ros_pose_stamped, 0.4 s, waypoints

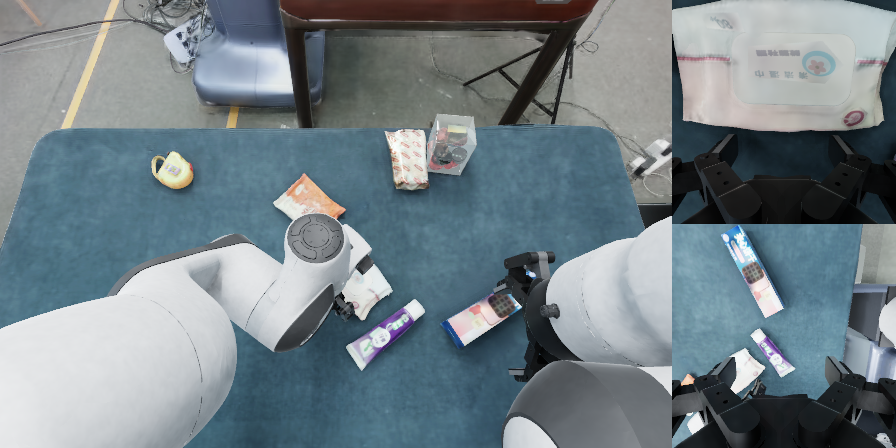R 338 -249 314, 3 2 -100, -100 0 -3, 85. L 452 -22 20, 1 0 -100, -75 -66 -1, 85. Camera 288 -40 770, 39 -1 -92, -3 -100 0
right_pose: {position: {x: 0.3380, y: -0.2490, z: 0.3138}, orientation: {x: -0.709, y: 0.705, z: -0.006, w: 0.019}}
right_gripper: {position: 0.0850}
left_pose: {position: {x: 0.4524, y: -0.0223, z: 0.0201}, orientation: {x: -0.911, y: 0.411, z: -0.004, w: 0.001}}
left_gripper: {position: 0.0849}

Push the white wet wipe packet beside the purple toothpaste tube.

left_pose: {position: {x: 0.4498, y: -0.0196, z: 0.1034}, orientation: {x: -0.911, y: 0.411, z: -0.002, w: 0.001}}
